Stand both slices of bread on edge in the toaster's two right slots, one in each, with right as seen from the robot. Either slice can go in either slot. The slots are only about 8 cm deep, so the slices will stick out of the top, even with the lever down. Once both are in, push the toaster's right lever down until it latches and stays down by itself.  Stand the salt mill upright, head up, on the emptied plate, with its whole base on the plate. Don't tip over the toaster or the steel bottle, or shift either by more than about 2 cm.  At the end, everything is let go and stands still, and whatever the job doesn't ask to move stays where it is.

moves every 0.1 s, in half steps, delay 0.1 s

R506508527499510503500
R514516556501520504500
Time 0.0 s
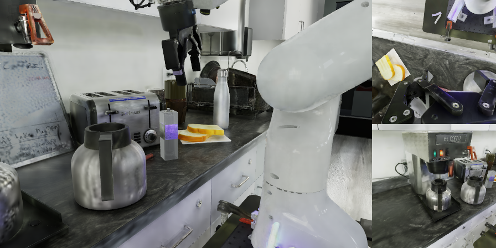C514 R504516415520595524462530412088e595446339

R518522584503530508500
R516522574502526506500
R518524577502526506494
R518526580503528505494
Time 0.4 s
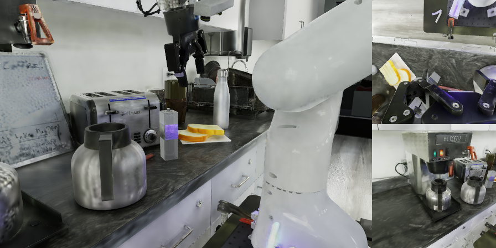C514 R507519424519596521450528418087e590443339

R521526592504532507495
R516520574503526505500
R516518576503528505500
R516516584503530505500
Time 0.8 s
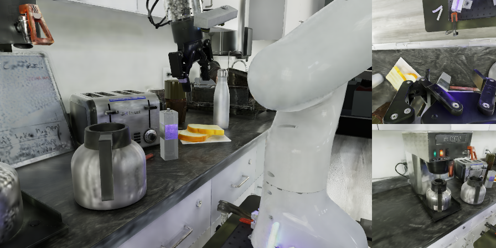C514 R509523435518596519439526425082e584439341

R519518596503534508500
R515514579502526503500
R517516583502526503494
R515516586503530505494
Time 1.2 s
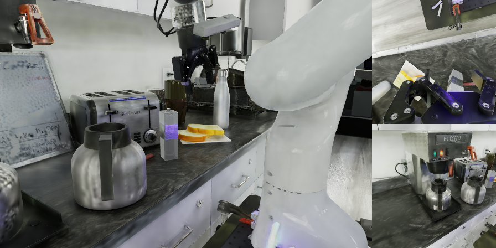C514 R512526445517597517428524435081e577435345

R518518599503534505495
R516514581502526503500
R518516584502526503500
R517518590502528503500
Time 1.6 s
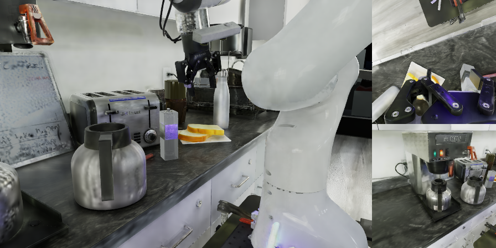C514 R514529456516598515419522445076e570431351

R521520599503534505500
R518516580502526503500
R517518583502528503494
R516518588503530505494
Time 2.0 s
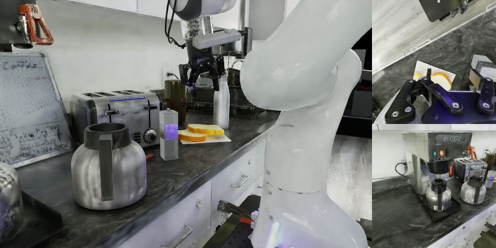C514 R517532467515598514412520457075e564428359

R518520599502534506495
R514518578501526504500
R512520581500528507500
R509522585501530509500
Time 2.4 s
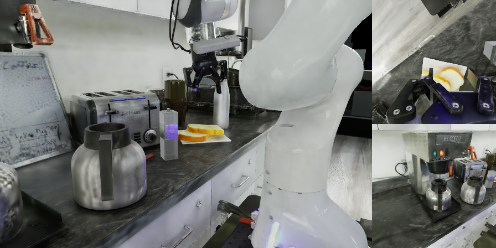C514 R520534478515598513407518470070e558427368

R513524595501534509500
R511518577500528507500
R512520581500528507494
R512522586501530509494
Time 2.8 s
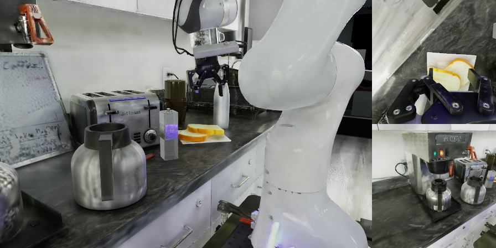C514 R522537488513598512403515481069e553427376

R515524596501534509495
R512520579500528507500
R512522581500528507500
R511522587501530509500
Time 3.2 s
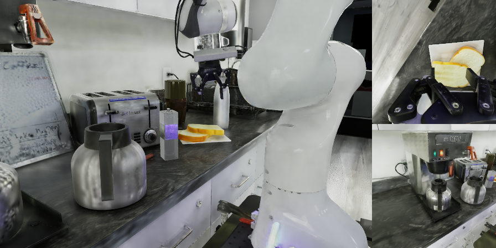C514 R524540498511599511401512495063e548428386

R516524598501534509500
R513520580502526506500
R516522584502528506494
R513524588501530509494
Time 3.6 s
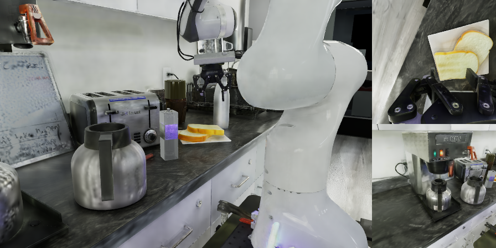C514 R527543510509599510401508510062e543431396

R514522592501532509495
R513520580502526506500
R512520574501524504500
R508516565501522504500
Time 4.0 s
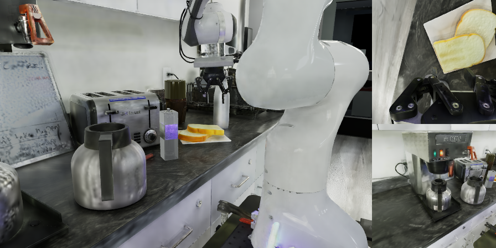C514 R529546520507599510402504522057e540435404

R508514558499520506500
R506510549499518506500
R506508542499516506500
R505506533498514504500
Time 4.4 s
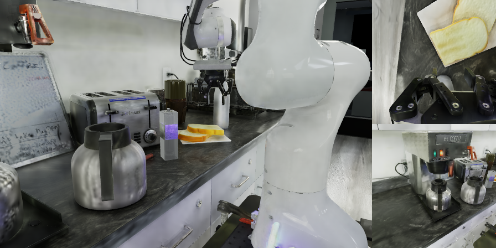C514 R530548528506599511405502530057e538438410

R504504527498512504500
R503504522498512504500
R503504519495512503500
R505504521495510503500
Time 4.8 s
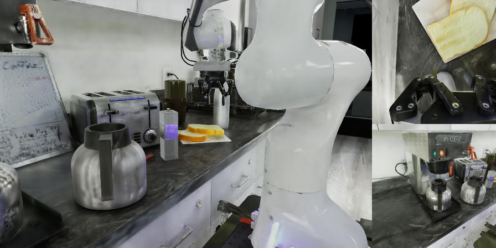C514 R531549531505599512406501534057e537440413

R503504515495508503500
R502502511497506502500
R501500504497506502500
R500498500497504502500
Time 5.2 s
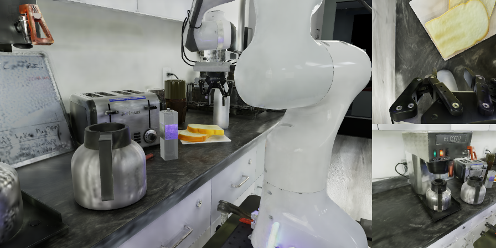C514 R531550534505599511407500536057e536442415

R499498498497504502500
R499498498497504502500
hold
hold
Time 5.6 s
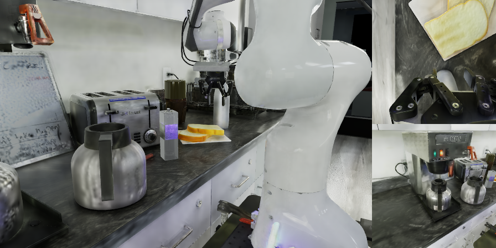C514 R531549534504599511407500538057e536442415

hold
hold
hold
hold
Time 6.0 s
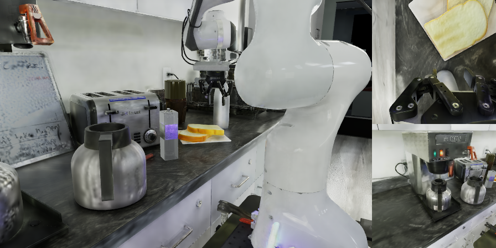C514 R531550534504599510408500538057e536442416

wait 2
R499530503498500508500
R499560506497500514500
R500566507497498514500
R499578513500496514500
R497574517503496512500
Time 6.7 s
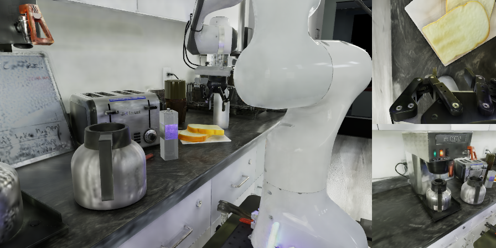C514 R531556533498600507409496540057e536444418

R492564517505496511500
R494556516506496508500
R493544514506494506500
R493536514505494504500
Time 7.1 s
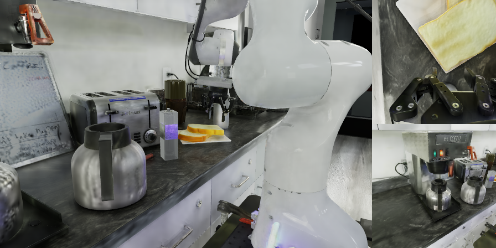C514 R531566534493600506409492541057e536448423

R495528513507496503500
R495520513506496501500
R496518512506496501500
R498516511506496501500
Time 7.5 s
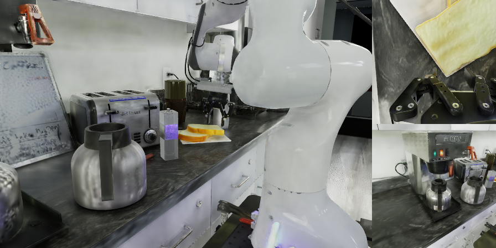C514 R531571534493600506409491541057e536450425

R498518511506496501500
R500520510506496501500
R498518508506496501500
R497514509506494501500
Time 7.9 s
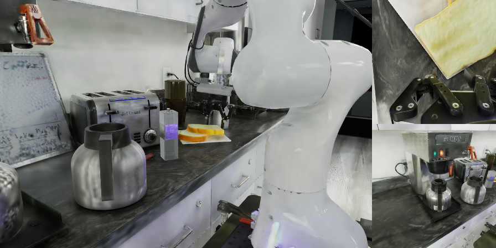C514 R531573534493600506409491541057e536451426

R497508509506494501500
R497504509508496502500
R500502510508496502500
R498500508506496501500
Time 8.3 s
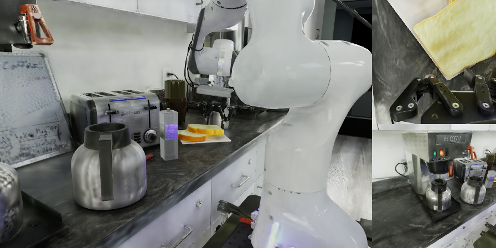C514 R530574535493600506409491541057e536452427

R499502506506496501500
hold
hold
R499502496
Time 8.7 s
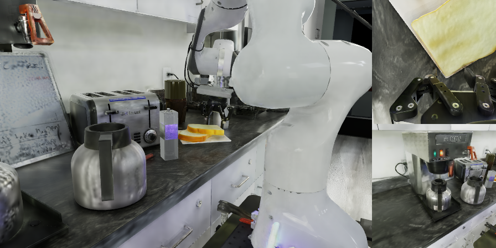C514 R530574536492599508408490539057e536452427

R501500494
R500500493
R501498494
R499496496
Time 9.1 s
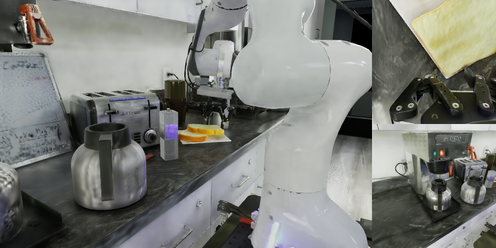C514 R530575536492599508408490539057e536452427

R499496496
R499494496
R499494496
R499494496
R499496498
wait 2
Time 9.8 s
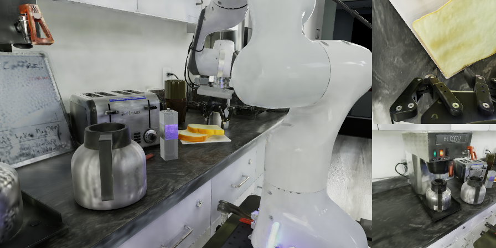C514 R530574536492599509408489539057e536451427

R494500487
R489500476
R485500467
R483498461
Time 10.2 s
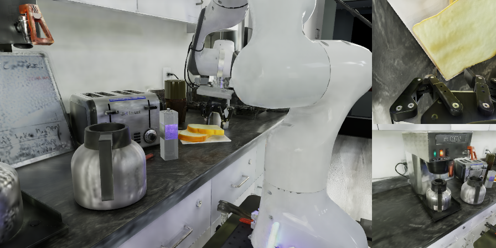C514 R530575534492599508408489539057e536451426

R482496459
R482494459
R482492459
R482492459
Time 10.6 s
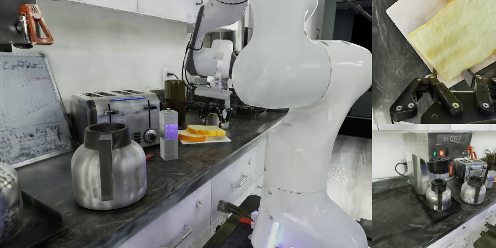C514 R527574528491599508408489537057e536447422

R482492459
R483494461
R485494460
R486494461
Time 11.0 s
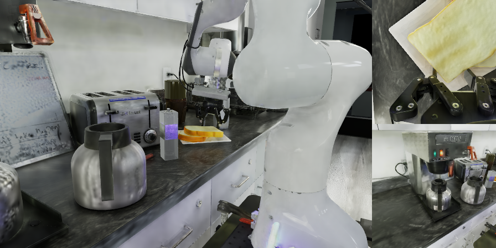C514 R524574523491599508408488537057e536445419

R486494461
R486494461
R487494463
R489494469
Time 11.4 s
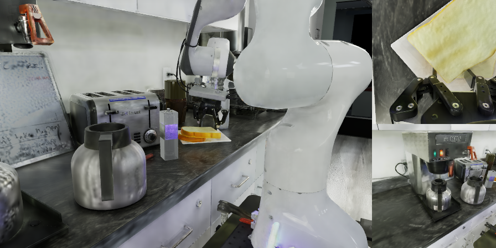C514 R521574516490599508408488537057e536442415

R492494474
R497494485
R499494488
R500494490
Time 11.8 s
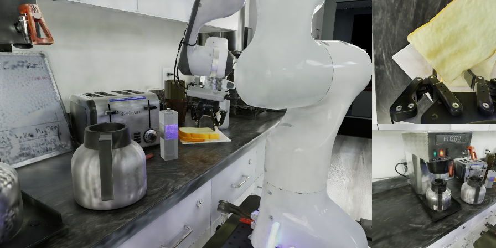C514 R519573512490599508408488538057e536440412

R499494488
R497494488
R499494491
R501494497
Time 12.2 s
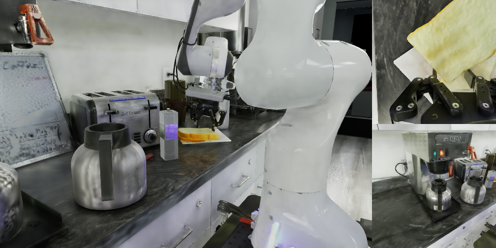C514 R518573510490599508408487538057e536439411

R504496502
R505496504501502494500
R506496506501502494500
R504496507501502494500
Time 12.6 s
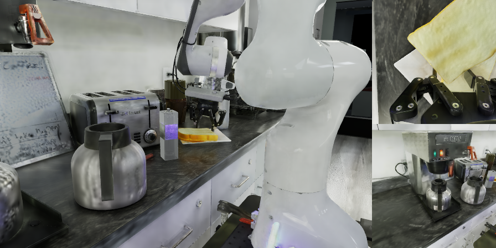C514 R518573509490599508408488538057e536439410

R504496507
R503496505
R503498505
R502500503
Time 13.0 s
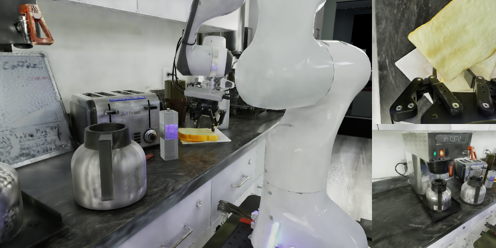C514 R518573510492599508408489538057e536439410

R501500504
hold
hold
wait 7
R500470500
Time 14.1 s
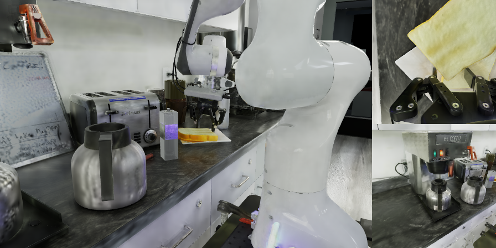C514 R519572510492599509408489539057e536438409

R502434499
R505420482502502511500
R507414464506504520500
R515434437511508534500
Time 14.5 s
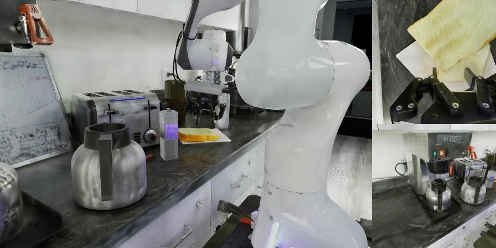C514 R519564512491599512409487539057e538436406

R521454413515510543500
R529472403519510550500
R530480402524510549500
R529484408525510548500
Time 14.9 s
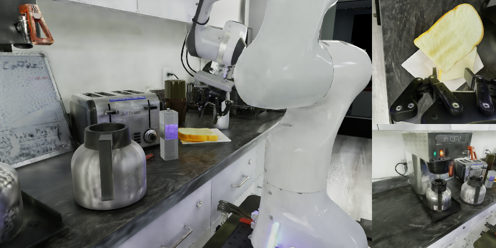C514 R521559503469593519417463543057e544431396

R528488416526510545500
R526494427527512544500
R525498437527512544500
R522506444526510545500
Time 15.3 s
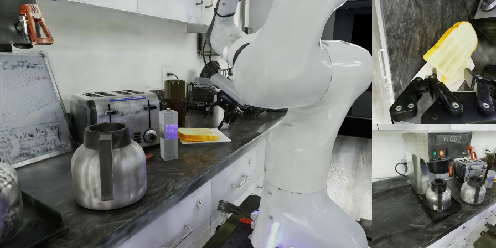C514 R524560493450581531432441543057e549429390

R522508454527510547500
R520512465526512545500
R519514475524512539500
R517518482520510533500
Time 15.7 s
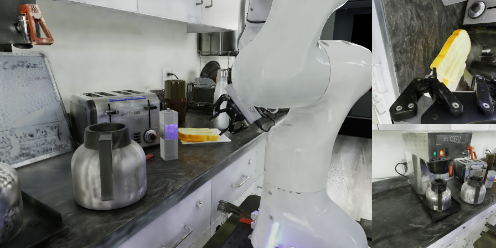C514 R526562488436565541448424539057e552429389

R513516491515508522500
R513516494512508518500
R511514495511508517500
R513516494512508518500
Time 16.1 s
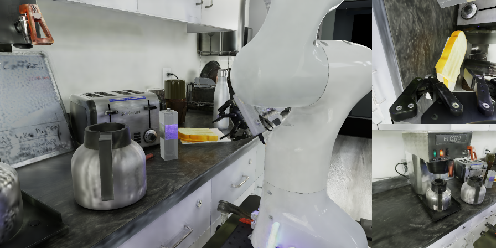C514 R527564486429554546459416536057e553430394

R516518492512510518500
R519518492514510517500
R518514495511510512500
R515510497509508506500
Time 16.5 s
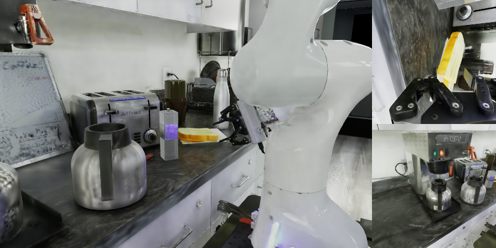C514 R527566484425545549468411533057e553432399

R513504501507508503500
R509500503506506501500
R509498503506506501500
R509498503506506501500
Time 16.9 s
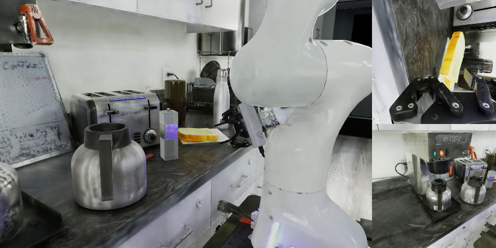C514 R528566484425544550469410532057e553433401

R510500500506506501500
R506502498
R502502496
R498502497
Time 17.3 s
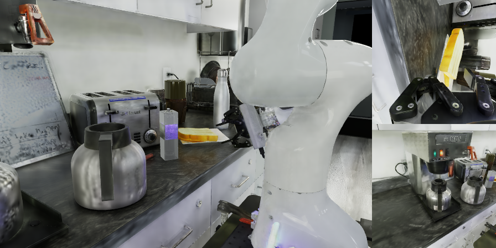C514 R529566484426542553471409531057e553433401

R496500498
R496500501
hold
hold
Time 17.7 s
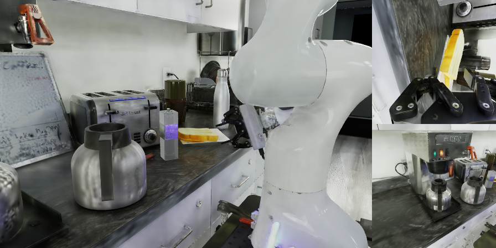C514 R529566484426542553471409531057e553433401

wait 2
R493508507
R483516514
R473520521
R468522524
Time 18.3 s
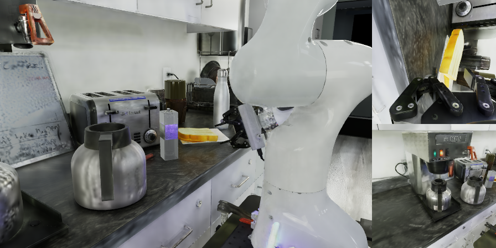C514 R528567485427541554471409531057e553433401

R476520521
R477516523
R479514522
R477512523
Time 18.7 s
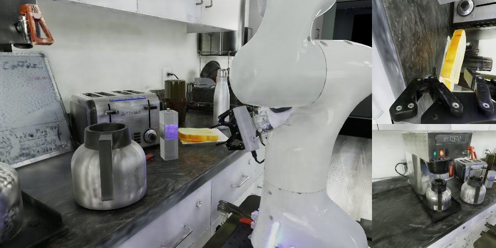C514 R524569487427541554472409531057e551434404

R479510519
R481510518
R481510518
R479508519
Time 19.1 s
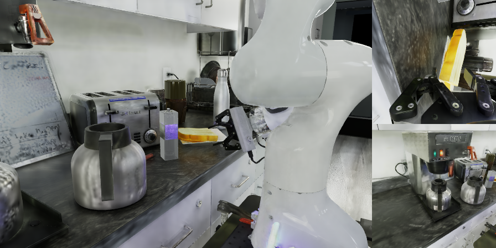C514 R522569489426541554472409531057e550435406

R480508516
R485508513
R490510510
R494510509
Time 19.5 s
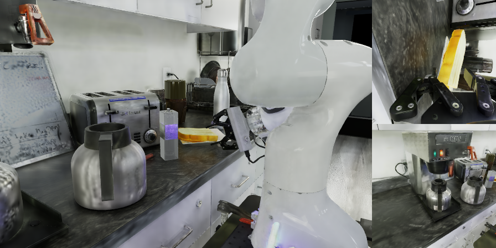C514 R520569490426540554472409530057e549435406

R494508509
R494508506
R498506504
R502506503
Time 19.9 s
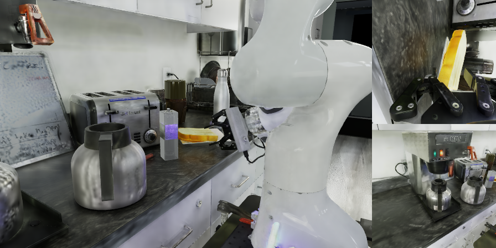C514 R519570491426541553471409530057e549436407

R506502501
R506500501
hold
hold
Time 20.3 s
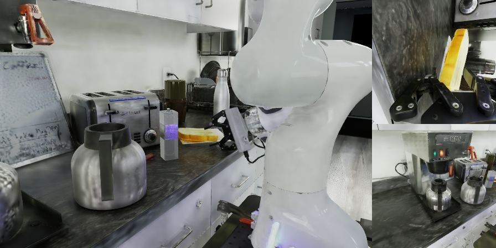C514 R520571491426542553470409530057e548436408

hold
hold
hold
hold
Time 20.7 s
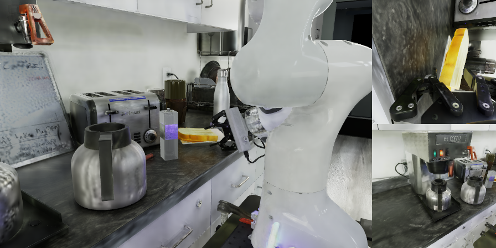C514 R520571491426542553471410531057e548436408

hold
R499498498500498500460
R499498498500498500460
R499498498500498500460
R499498498500498500460
